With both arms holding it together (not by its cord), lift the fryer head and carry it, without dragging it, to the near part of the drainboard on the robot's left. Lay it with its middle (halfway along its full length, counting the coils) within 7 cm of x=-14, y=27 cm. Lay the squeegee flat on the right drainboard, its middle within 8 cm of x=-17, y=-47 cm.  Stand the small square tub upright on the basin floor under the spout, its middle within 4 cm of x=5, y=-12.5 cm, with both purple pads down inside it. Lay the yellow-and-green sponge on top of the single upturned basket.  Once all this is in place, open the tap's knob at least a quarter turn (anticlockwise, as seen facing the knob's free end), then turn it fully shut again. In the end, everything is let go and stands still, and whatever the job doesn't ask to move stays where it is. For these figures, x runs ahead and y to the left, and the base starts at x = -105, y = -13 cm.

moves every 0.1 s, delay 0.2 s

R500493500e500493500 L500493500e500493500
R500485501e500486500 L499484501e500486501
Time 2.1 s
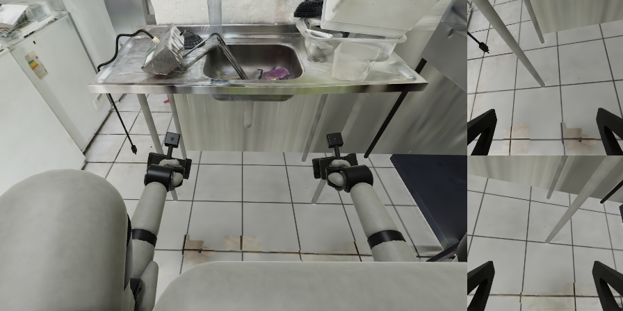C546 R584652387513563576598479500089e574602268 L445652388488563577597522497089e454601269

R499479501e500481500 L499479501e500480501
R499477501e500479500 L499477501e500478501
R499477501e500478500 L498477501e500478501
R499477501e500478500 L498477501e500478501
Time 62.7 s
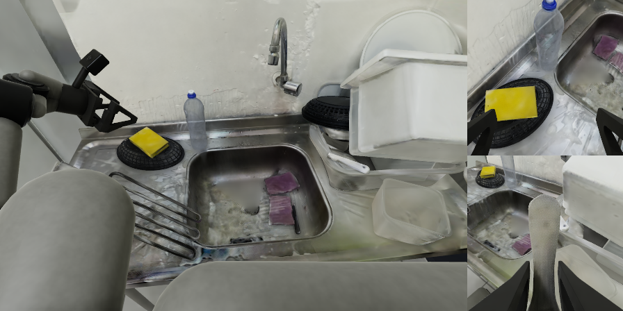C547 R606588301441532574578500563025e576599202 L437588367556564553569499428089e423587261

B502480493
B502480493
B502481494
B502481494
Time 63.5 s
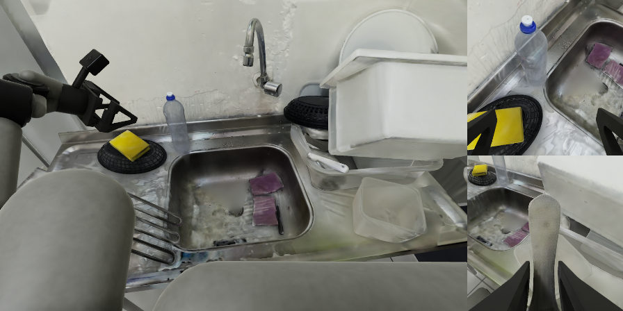C547 R602585303440532573577500563025e573597204 L433586368556564553570499428089e420585262

B502481494
B502480494
B502480493
B502480493
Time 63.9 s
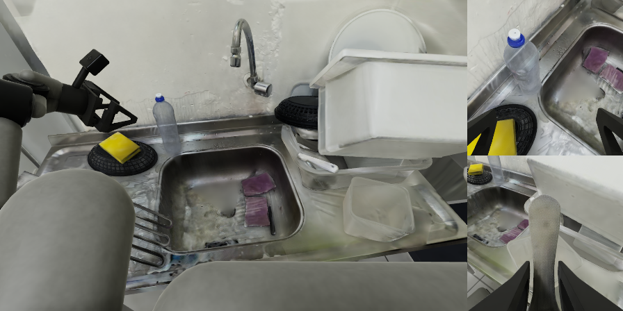C547 R606584302440532573577500564025e577595203 L437584366556564553570499428089e424583260

B501480493
B501481493
B501481493
B501481493
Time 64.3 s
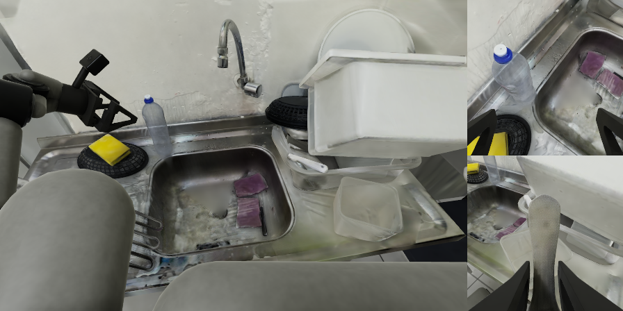C547 R605585300441532574578500563025e575596201 L437585366556564553569499428089e422584260

B501480493
B501480493
B502480494
B502480494
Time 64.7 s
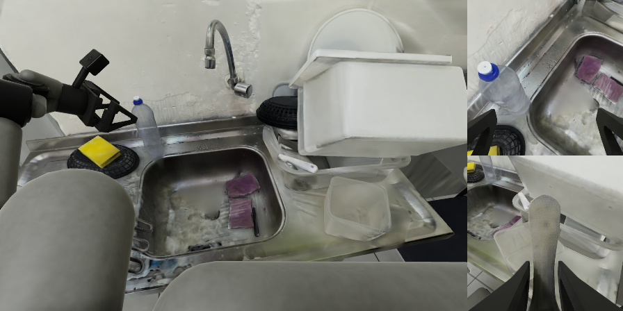C547 R607586301440532573578500563025e578597202 L439586366556564553570499428089e425585260

B502480493
B501481493
B501481493
B501481493
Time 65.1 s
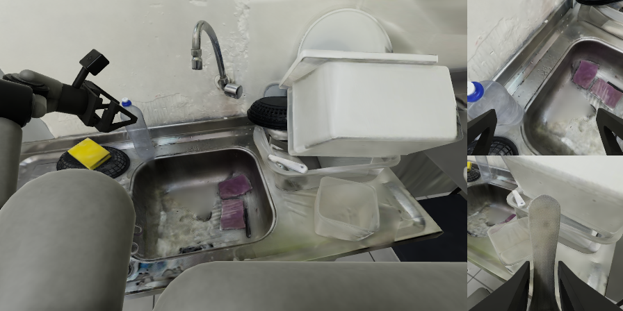C547 R606580302440532573577500564025e577591203 L437580366556564553570499428089e424579260

B501481494
B501480494
B501480494
B502480493
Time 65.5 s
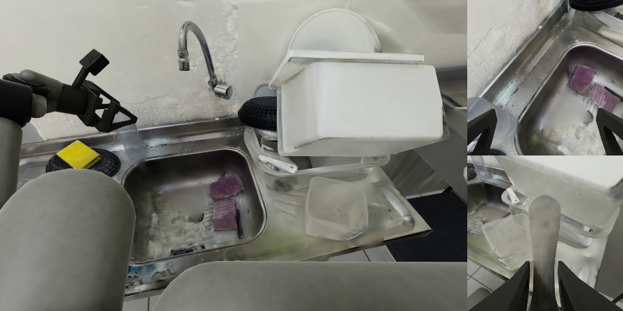C546 R606584304440532573577500564025e578595204 L437584367555564554570499429089e425583261

B502480493
B502480493
B501480493
B501480493
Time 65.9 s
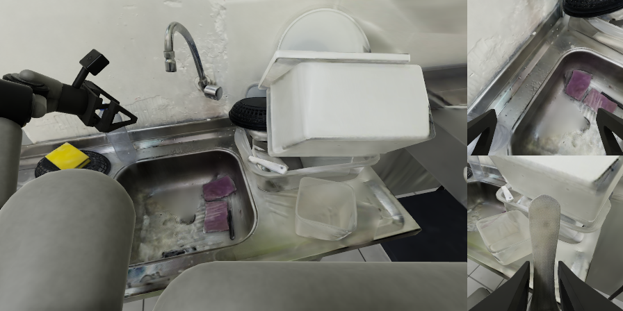C547 R610585305440532573577500563025e581596206 L441585370556564553570499428089e428584264

B501481493
B501481494
B502481494
B501485495
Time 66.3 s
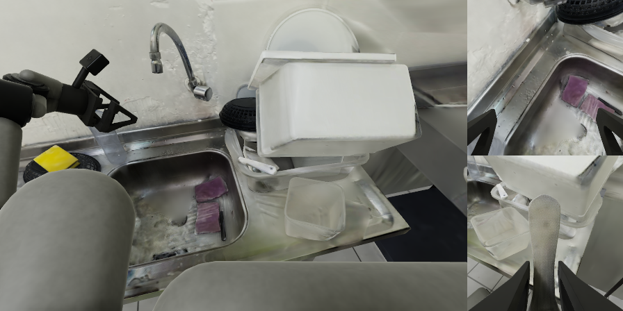C547 R607584303440532573577500563025e578595204 L438584368556564553570499428089e425583262

B500490497
B500495499
hold
hold
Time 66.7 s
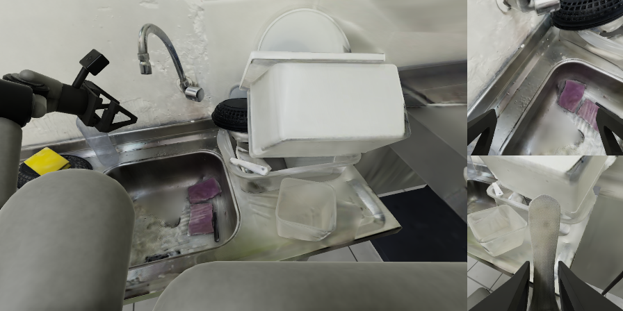C546 R607583303441532574578500563025e576594204 L439583369556564553569499428089e424582263

hold
L503504498500504503500
L505508497501509505500
L509514494502514508500
L509520492502517510500
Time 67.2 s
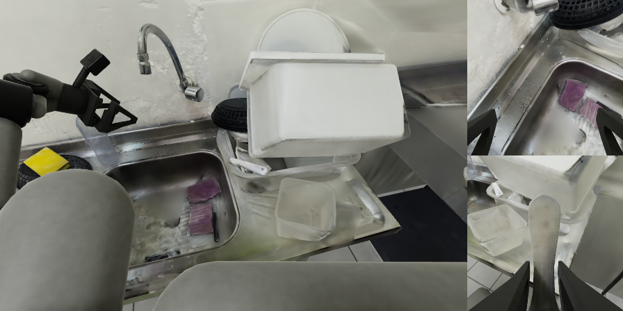C546 R606583303441532574578500563025e576594204 L439583369557565551564503424089e423581262

L511522491503519511500e488488489
L510521492503519512500e487484491
L509521492503519512500
L509520492503519511500
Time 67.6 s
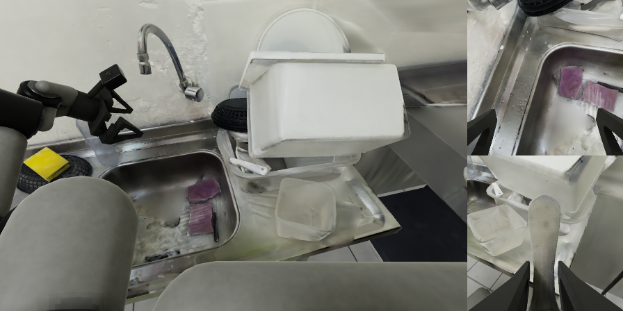C546 R606583303441532574578500563025e576594204 L444591366559571539540516410089e420579259

L509521492502519511500
L510520492502519512500e489480501
L509519492503519512500e488477503
L507516494504519512500
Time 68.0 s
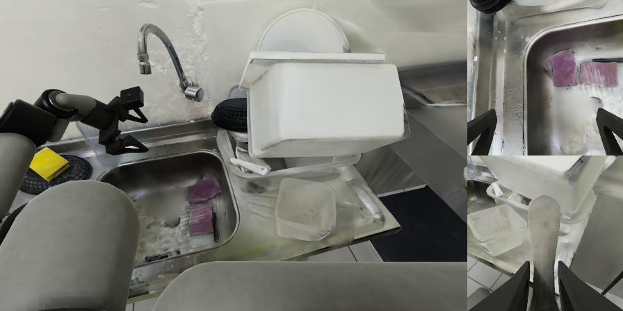C546 R606583303441532574578500563025e576594204 L449601362556579525510524403089e417574259

L508517495504519512500
L509516495504519512500
L509514495505519511500
L508514496505519511500e497485511
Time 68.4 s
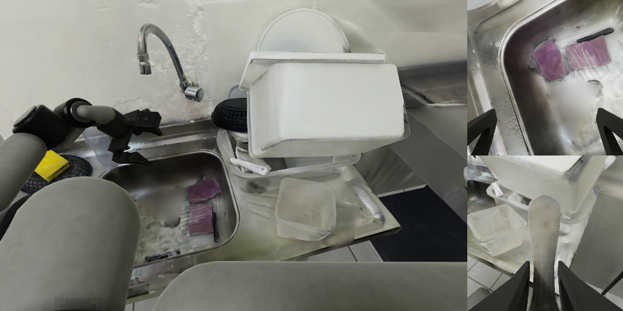C546 R606583303441532574578500563025e576594204 L454609359548586515478529407089e415568261

L508516495504519512500e498486512
L507514496505519512500
L508512498505519511500
L511515497504519511500
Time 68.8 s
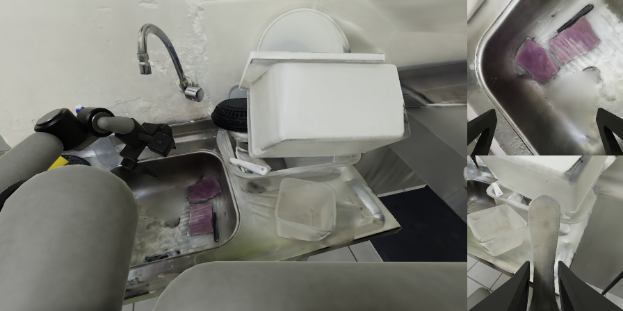C546 R606583303441532574578500563025e576594204 L457616356536593509448528419089e415566265

L512516495504520511500
L512515496504520510500e505498512
L511515496504519511500e505497512
L511513498505519511500
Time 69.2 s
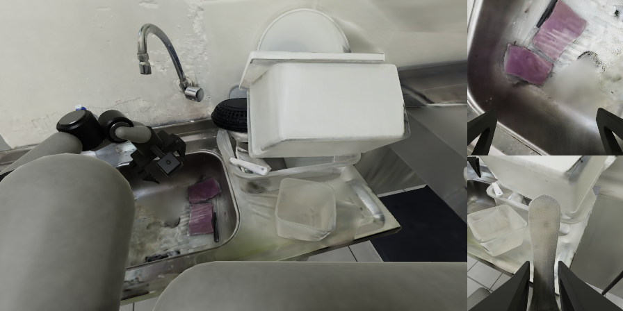C546 R606583303441532574578500563025e576594204 L461624353523597504423521440089e417567269

L512513498505520510500
L514515496504520510500
L513522496504519510500
L514527497504519510500e513511509
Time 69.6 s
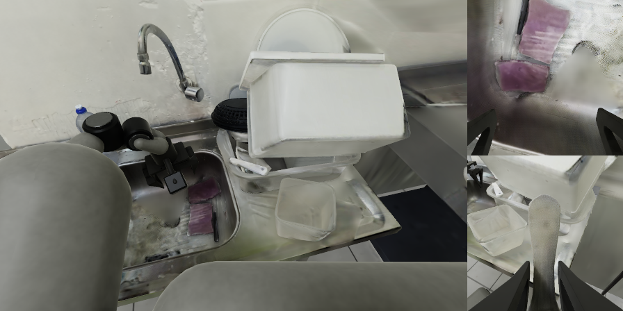C546 R606583303441532574578500563025e576594204 L465631351509599506407511465089e420569273

L515537498503514507500e516517508
L515541501502510504500
L513544503501505502500
L515548499
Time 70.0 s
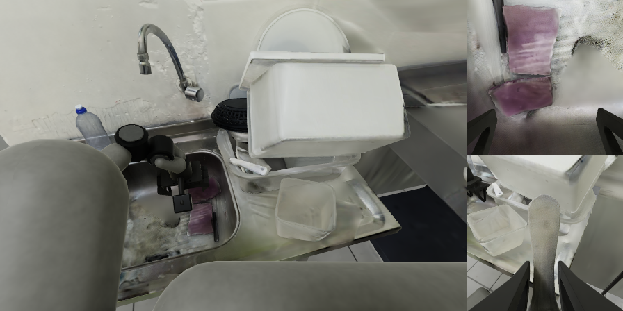C546 R606583303441532574578500563025e576594204 L469644351498599512401500486089e427576275

L514541499
L512533500
L509516501
L506504500
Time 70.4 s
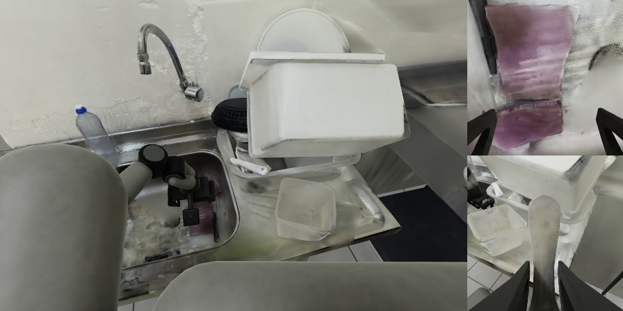C546 R606583303441532574578500563025e576594204 L472662351498599511401499487089e434584276

L503499500
L503499500
L503499500
L503499500
L503499500
L502499500
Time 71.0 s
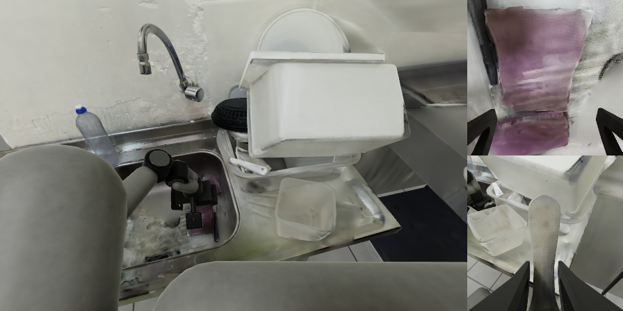C546 R606583303441532574578500563025e576594204 L473663351498599511401500487089e436586277

hold
hold
L501502501
L501505501
L501507501
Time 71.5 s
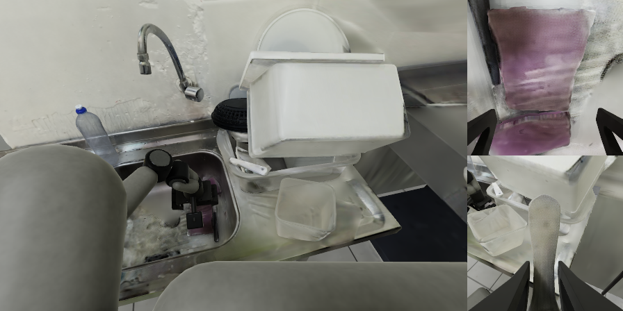C546 R606583303441532574578500563025e576594204 L474663351499599511401500488089e436586277

L500504501
L501504501500499501500
L500505502
L500506501
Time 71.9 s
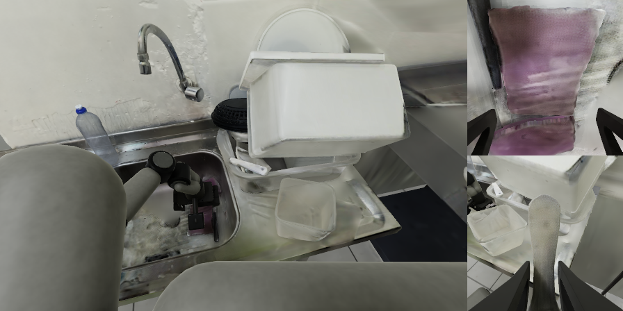C546 R606583303441532574578500563025e576594204 L475665351499599511401500488089e438587277

L499506501
L499507501
L499507500
L499505500
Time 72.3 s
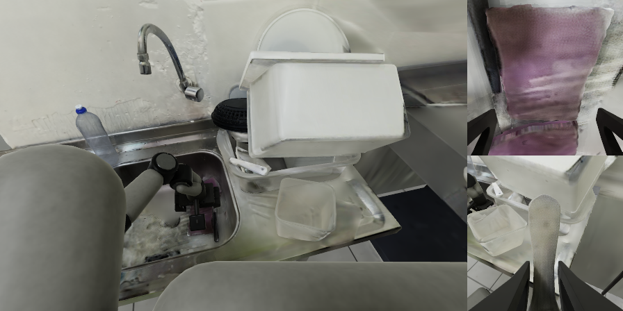C546 R606583303441532574578500563025e576594204 L475668352498599511401499488089e439588278

L500505500
L499507500
L499505500
L499504501
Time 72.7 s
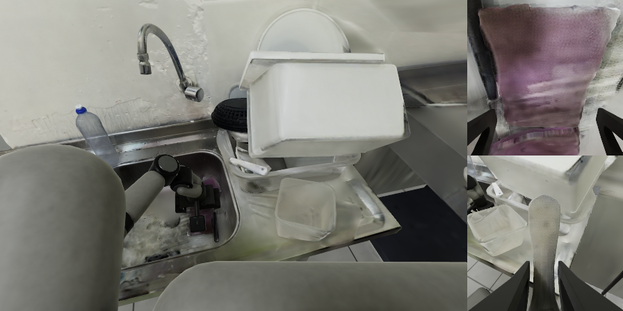C546 R606583303441532574578500563025e576594204 L475670352498599511401499488089e440588278

L498504501
L499503500
hold
hold
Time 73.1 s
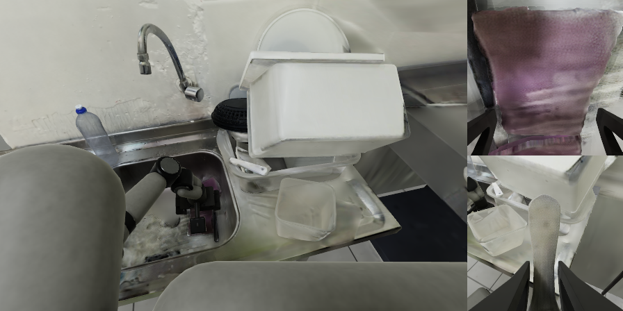C546 R606583303441532574578500563025e576594204 L475672352498599511401499489089e441589278

hold
hold
hold
L499500500500499500460
L499499500500499500460
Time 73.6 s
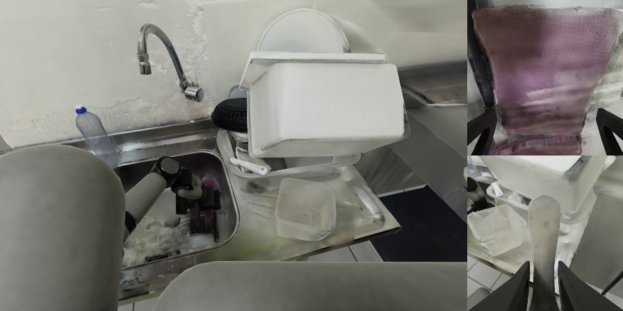C546 R606583303441532574578500563025e576594204 L475672352498599511401499488089e441589278

L499499500500499500460
L499499501500499500460
L499499500500500500460
L500499500500500500460
